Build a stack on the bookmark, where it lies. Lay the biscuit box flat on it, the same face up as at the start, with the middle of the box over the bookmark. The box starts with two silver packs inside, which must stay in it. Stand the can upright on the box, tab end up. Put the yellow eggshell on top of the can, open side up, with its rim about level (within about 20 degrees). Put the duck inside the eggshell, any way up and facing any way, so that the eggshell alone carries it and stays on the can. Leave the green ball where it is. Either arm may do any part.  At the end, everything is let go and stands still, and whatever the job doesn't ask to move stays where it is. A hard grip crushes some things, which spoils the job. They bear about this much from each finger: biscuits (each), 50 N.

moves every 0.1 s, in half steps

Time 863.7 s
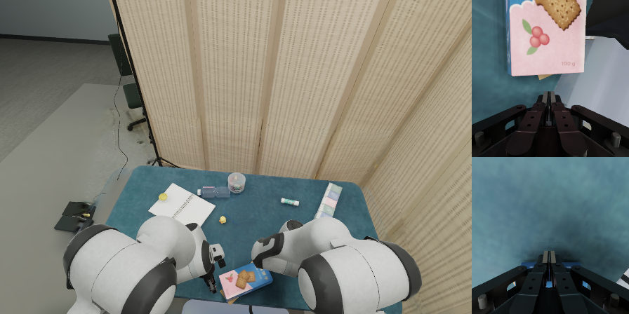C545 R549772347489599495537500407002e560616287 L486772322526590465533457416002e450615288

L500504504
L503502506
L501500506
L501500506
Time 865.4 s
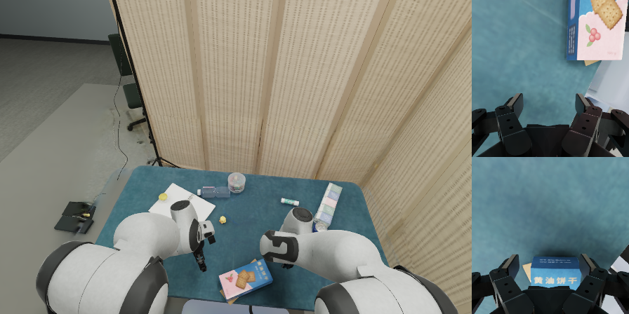C545 R556755352491600497537501407081e564613271 L470760348518596477536472411066e446614284

R641436576501502494508 L403494639504500506500
R648464584499500492500 L408502644504500506500
R650480588496498494500 L412506648504500506500
R648490592495496492500 L410508650504500506500
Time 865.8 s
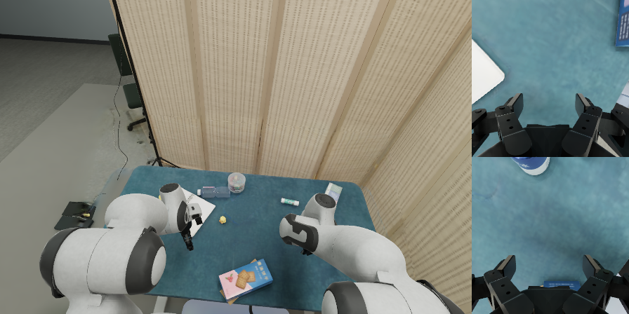C545 R577746364494600502534504406085e567613270 L454759370513598483536479409066e441616296

R651498598493494493500 L411506652504498506500
R651500600493494493500 L411504654506498505500
R645508596491494493500 L409502654506498505500
R638514591491494493500 L409498654506500505500
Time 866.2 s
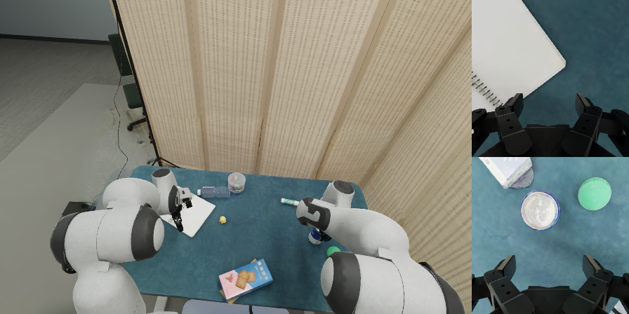C545 R598743377498600503534503406085e570615281 L439761393509599489538486409066e436622310

R604532567492494495500 L409496654506500505500
R570546548494494497500 L409492654506500505500
R538542527494494499500 L407492656506502505500
R521532516494494499500 L407490656506502505500
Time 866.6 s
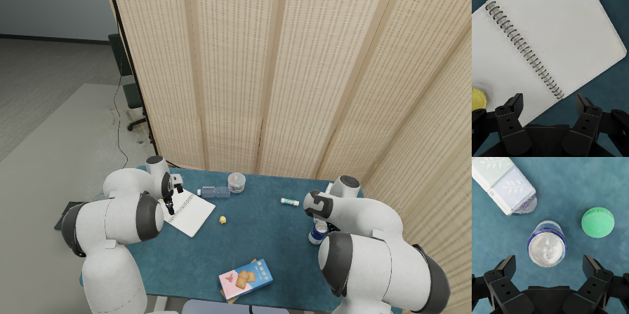C545 R607747383500600501534501406085e573618291 L424762416504600494540493409066e432631323

R513518513 L409494654508504505500
R513508511 L412498650508504505500
R511506511 L437510612506504503500
R511506509 L460522578504504502500
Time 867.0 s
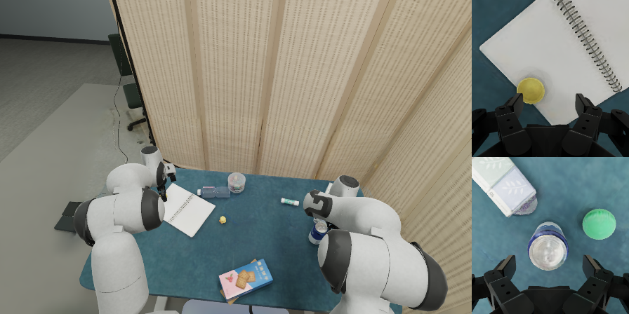C545 R608748383500600501535500406085e573618292 L411765435499600500541500409066e428642333

R511508507 L484512544
R508508503 L496496522
R506508501 L501478514
L501468512502506498500
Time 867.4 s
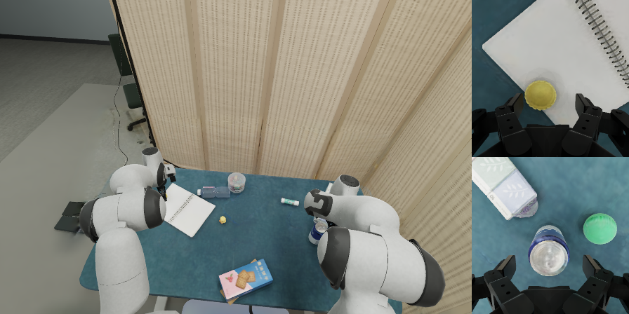C545 R609749384501600500537499407085e573619294 L410770438499600499540500409066e427647337

L503464510502506498500
R498496498 L503466508
R498494498 L504470504
R498496498 L506476496
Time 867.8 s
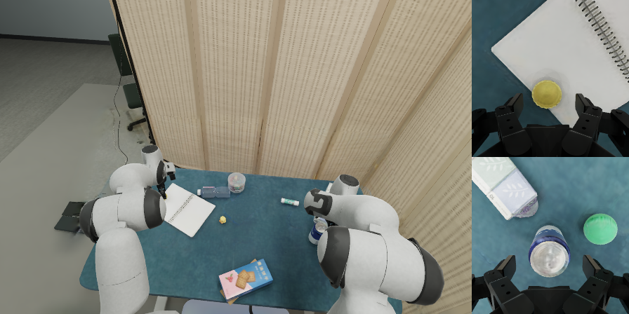C545 R609749384500600499537499407085e574619295 L409767440498600500538501408066e427647337

R498496496 L505484492
R498496496 L503490492
R498496496 L501496492
R498496496 L501500492
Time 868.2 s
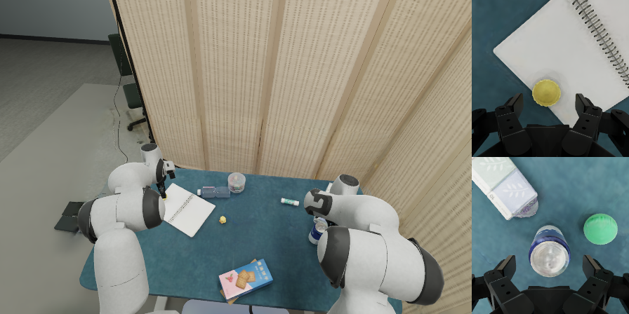C545 R609749385500600499537499407085e574619295 L410765440499600500538500407066e427646336

R498496496 L503502492
R498496496 L503504494
R498496496 L503502494
R498496496
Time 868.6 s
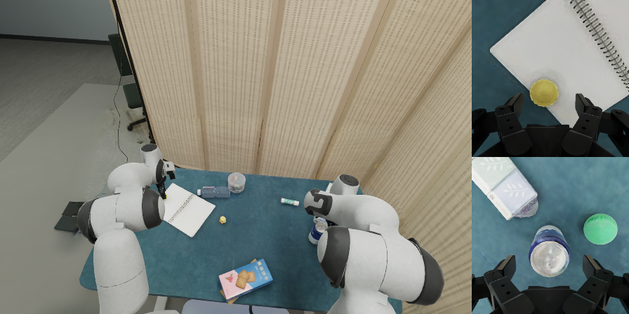C545 R609749385500600499537499407085e574619295 L410766439499600499538500407066e427646336

R498496496
R498498496
hold
hold
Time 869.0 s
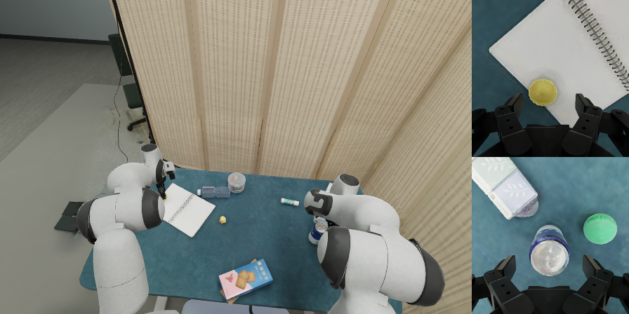C545 R609749385500600499537499407085e573619294 L410765438499600499538500407066e427645336

L500502504
L500502504
L500502504
L500502504
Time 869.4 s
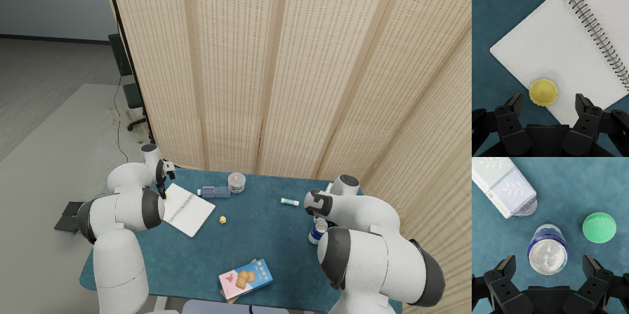C545 R609749384500600499537499407085e573619294 L410765439499600500538500407066e427645336

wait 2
R500506502
R500512502
R500516502
R500522504
R501526506
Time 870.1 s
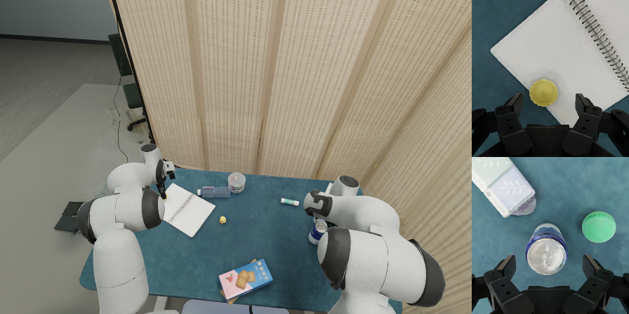C545 R608750383500600499537499407085e573619294 L410765439500600500538500408066e427645336

R503528508
R503532510
R503534512
R503536512
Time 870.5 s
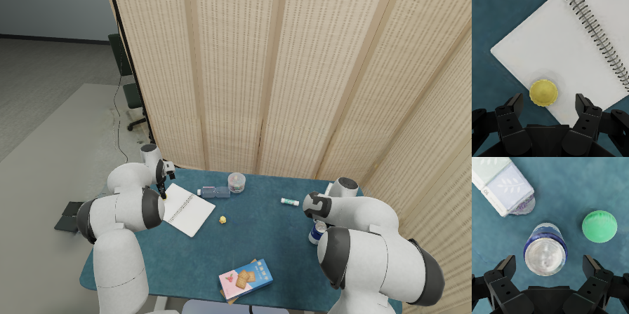C545 R608751383500600499537499407085e573619294 L410765439500600500538500408066e427645336

R505540514
R505540514
R505540514
R503540514
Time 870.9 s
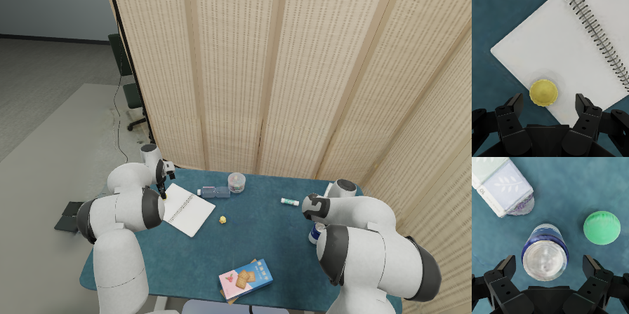C545 R608754382501600499537499407085e574620296 L410765439500600500538500408066e427645336

R503540514
R503536514
R503530514
R503524514
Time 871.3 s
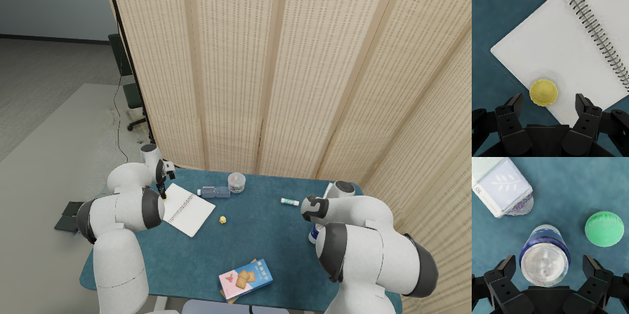C545 R608757382501600499538498407085e574621298 L410765439500600500538500408066e427645336

R503520514
R503518514
R503518514
R501514512
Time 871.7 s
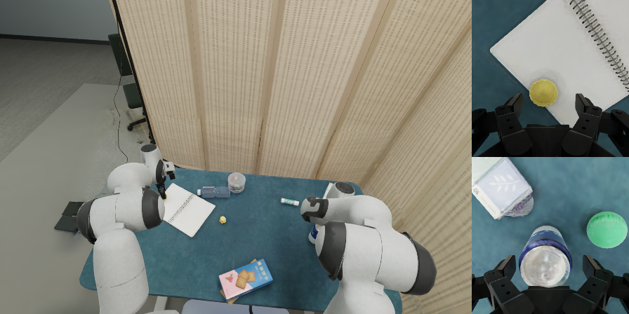C545 R608759383501600499536499407085e574622299 L410765439500600500538500408066e427645336

R503508512
R503502510
R503496506
R500496502
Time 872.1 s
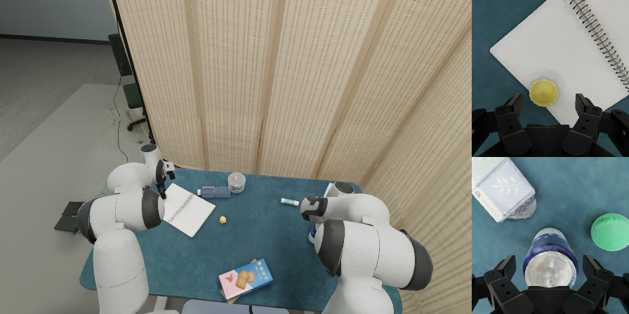C545 R609760385501600499536499407085e575623301 L410765439500600500538500408066e427645336

R500496498
R498496496
R497498494
R497496494
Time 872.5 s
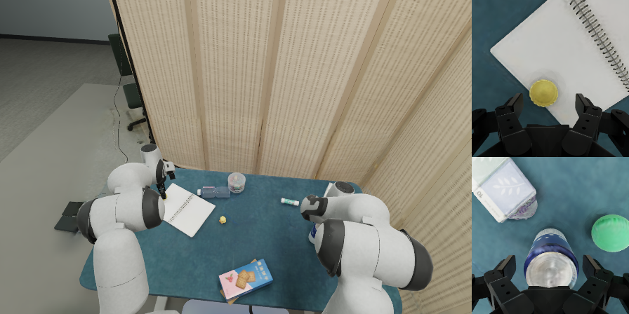C545 R609760385501600500537499407085e575623301 L410765439500600500538500408066e427645336

R497496494
R497498494
R497498494
R498496496
R498496496
R500496496
R500496498
R500496498
R500496498
R500496498
R500496498
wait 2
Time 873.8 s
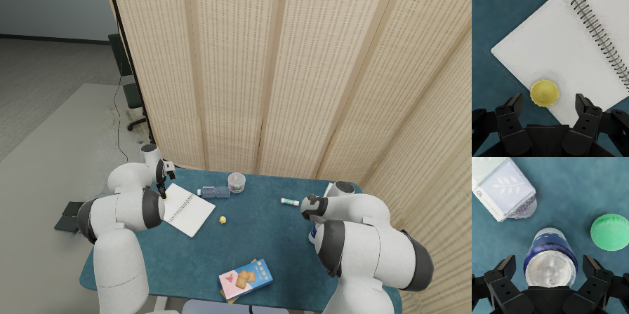C545 R609759385500600499537499407085e574622301 L410765439500600500538500408066e427646336

hold
hold
R500502498502500500460
R500502498502500500460
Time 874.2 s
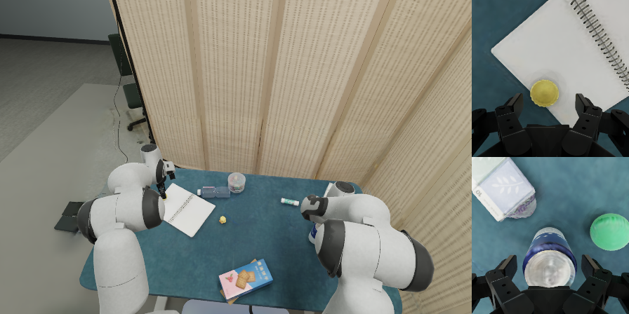C545 R608759384500600499537499407075e574622301 L410765439500600500538500408066e427646336

R500500500502500500460
R500500502502500500460
R500496500502500500460
R500496502502502500460
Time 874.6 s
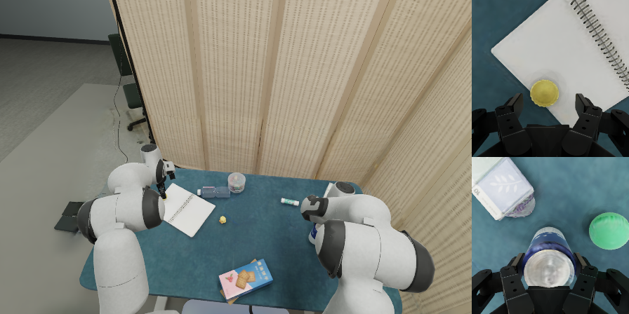C545 R608759384500600499537499407060e574622300 L410765439500600500538500408066e427646336

R500494504502502500460
R500494504
R500494504
R500494504
R500494504
R498468504
R498442502
R469412487
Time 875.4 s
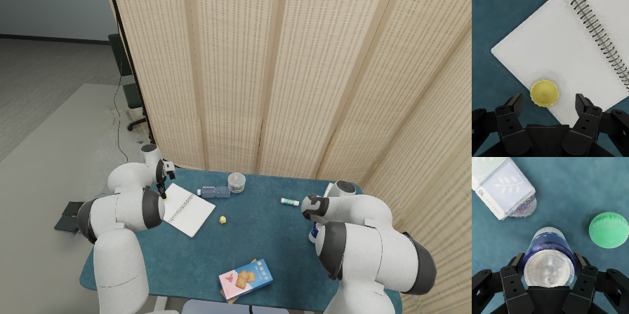C545 R608756384499600500536500407060e574621298 L410765439500600500538500408066e427646336

R441394469
R403410446
R375436428
R360466416
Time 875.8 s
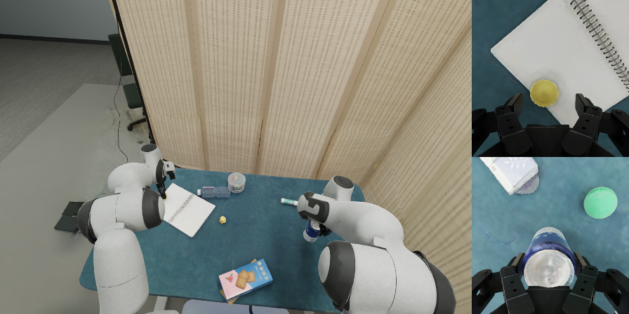C545 R595744378497600501536501407060e570615284 L410766439500600500538500408066e427646336

R358484410
R362492411497500494490
R368490417499500494490
R371488423501500494490
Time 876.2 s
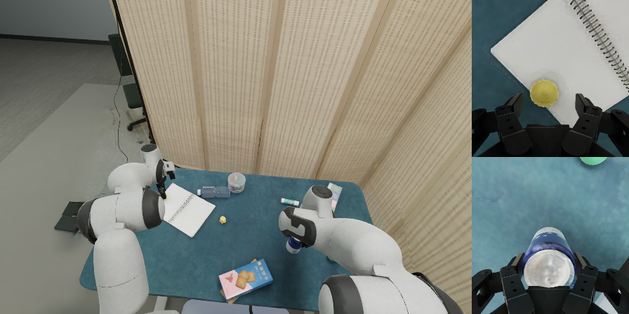C545 R572744365497600498537499407060e566613270 L410766439500600500538500408066e427646336

R369486427503502494490
R367484427505502494490
R365484427506502496490
R361484428506502497490
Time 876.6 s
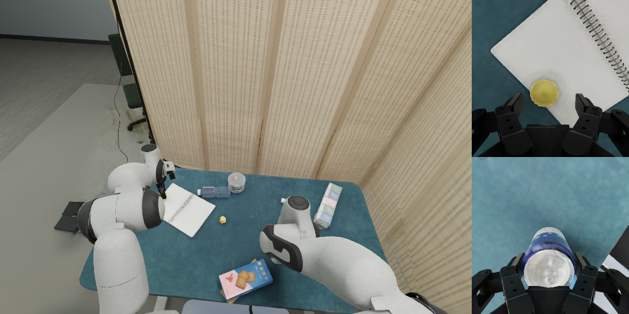C545 R552743353500600498538498407060e563613258 L410765439500600500538500408066e427646336

R359482428
R359482428
R359482426
R370488431
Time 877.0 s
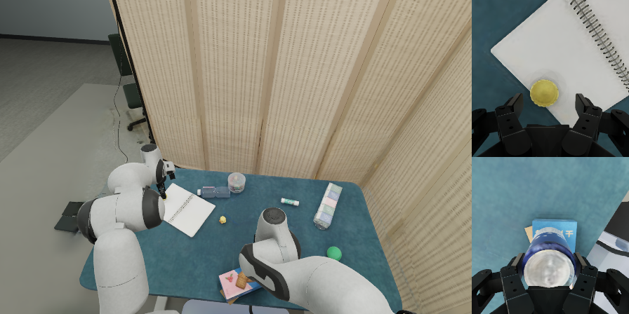C545 R532743342500600499538499407060e563614249 L410765439500600500538500408066e427646336

R380496438
R420508461
R454520482
R478522498
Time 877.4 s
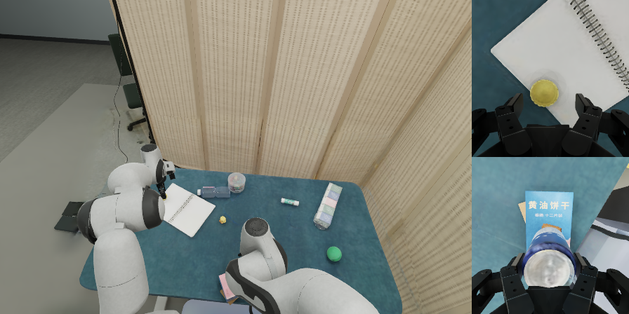C545 R521744334501600500538499408060e563614247 L410765439500600500538500408066e427646336

R484522505
R483516508
R479512510
R477508510
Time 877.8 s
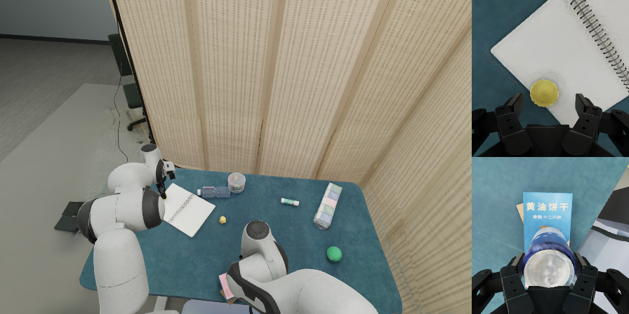C545 R522746334501600500538500408060e563614247 L410765439500600500538500408066e427646336

R477506510
R477506510
R477506510
R479504508
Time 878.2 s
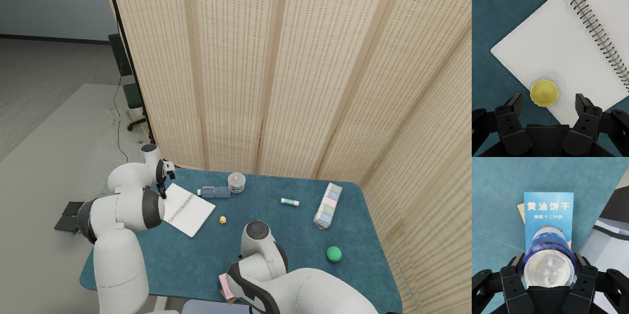C545 R522746335501600501537501407060e562614248 L410765439500600500538500408066e427646336

R480502506
R484500505
R490498505
R498498502
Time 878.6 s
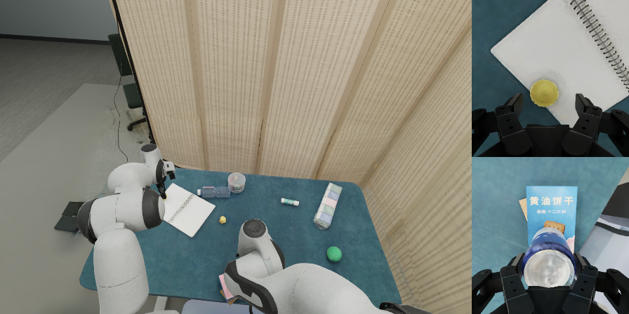C545 R519747335500600500537500407060e562614251 L410765439500600500538500408066e427646336

hold
R504498500
R506498499
R506498499
R506498499
R506498499
R506498499
R506498499
R506498499
R506498499
R504498498500500500525 L492514505
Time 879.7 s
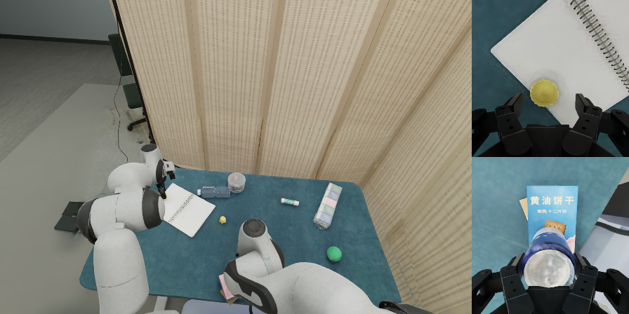C545 R519747335500600500536500407060e562614252 L410765439500600500538500408066e427646336

R504498498500500500525 L485530511
R504498498500500500525 L485546513
R504498498500500500518 L487562515
R504474496500500500505 L491564515
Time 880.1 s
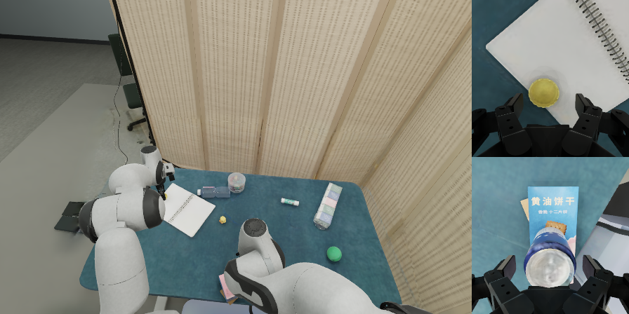C545 R519746336500600500536500407085e562614250 L409770439500600498539499408066e426648338

R503450494 L493560517
R512408495 L493542517
R518374496 L493526517
R568390498 L493512517
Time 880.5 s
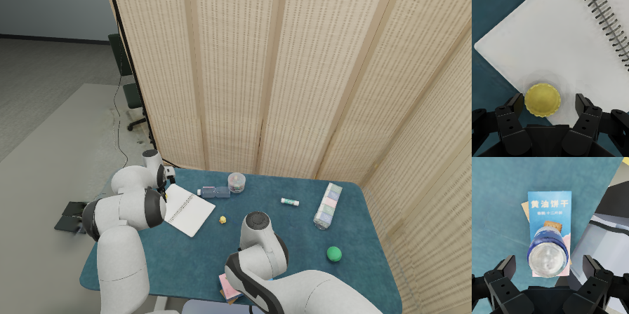C545 R521734336500600499534499406085e566616241 L409775439500600498539498408066e426651340

R616422500 L493506517
R658472499 L493506517
R681508499 L495508512
R686530494 L497510506
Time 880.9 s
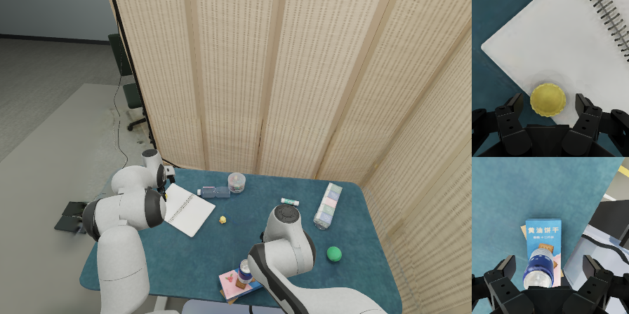C545 R542727337499600501535501406085e570621228 L408775440499600500538500408066e426652340

R684534494 L498510504
R680532495 L498506502
R677530499
R669528502
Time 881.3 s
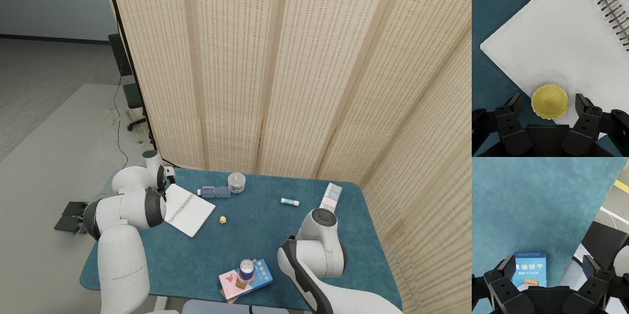C545 R569731336499600500535500406085e567622226 L408777441499600500538500408066e425653341

R663528504 L500496500
R631528505 L502496498
R603528505 L504498498
R565524509494496497500 L504498496
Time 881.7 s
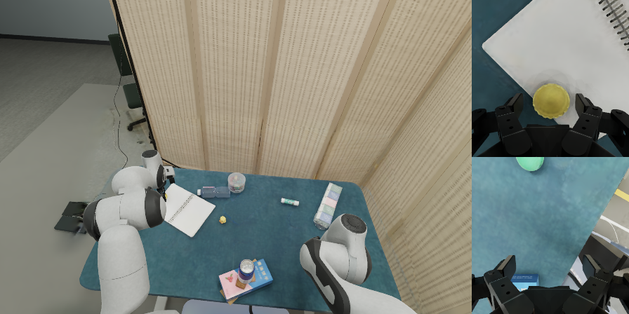C545 R587733335498600503535503406085e565621227 L407776441499600500538500408066e425653341

R541518511494496497500 L504498496
R527514512494496495500 L504498496
R523512510496496494500 L504498496
R521510510496496496500 L504498496
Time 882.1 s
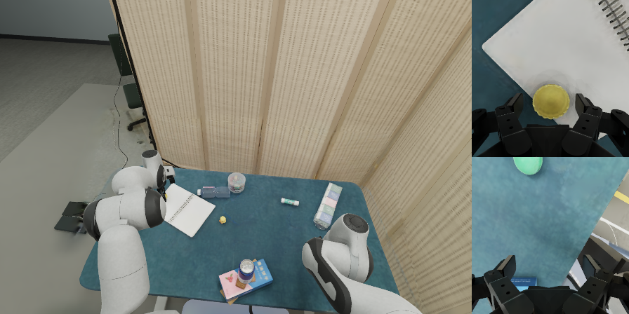C545 R588734335498600502535502406085e565620229 L408776441499600500538500408066e425653341

R521510510496498496500 L502498496
R519510506496498496500 L500498496
R516510505 L500498496
R510508501 L500498496
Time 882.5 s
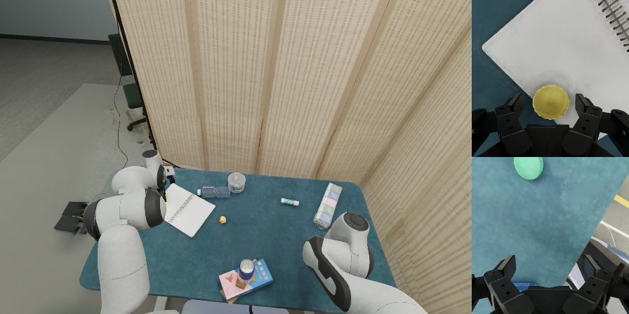C545 R591735336500600501536501407085e565619232 L408776441500600500538500408066e425653341

R504504500 L500498496
L500498496
R496498498 L502498496
R496496498 L502498496
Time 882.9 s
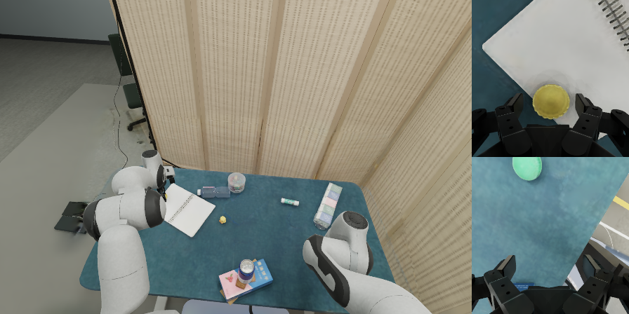C545 R591736337500600499537499407085e565618234 L408776441500600500538500408066e425653341

R496496498 L502498496
R498496498 L502498496
R498496498 L500498496
R498496498 L500498496
R496496498 L500496498
R496496498 L500496498
R496496498 L500496498
R496496498
